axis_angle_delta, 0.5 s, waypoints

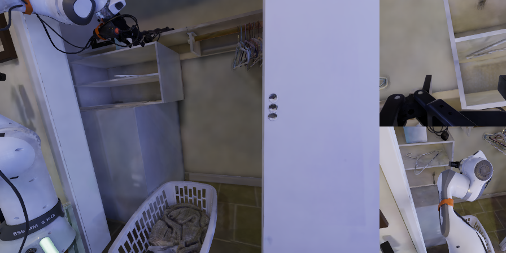R 499 159 1117, 79 35 -51, -32 94 16, 84. Camera 81 -621 849, 67 71 -21, 71 -70 -10

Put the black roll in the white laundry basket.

position: 7.7 10.3 13.0; rotation: -0.21 -0.88 0.42 17.6; gripper: 8.5
